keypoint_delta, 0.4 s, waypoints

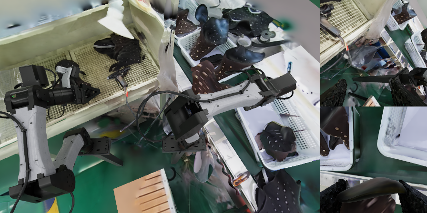R 356 623 347, 21 82 53, 39 42 -82, 67. L -259 567 325, 65 58 49, 75 -57 -33, 56. Camera 880, 0 91 42, 100 0 0

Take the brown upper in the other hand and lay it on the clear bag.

R326479502481501487469471568 L559571458537382436600417479
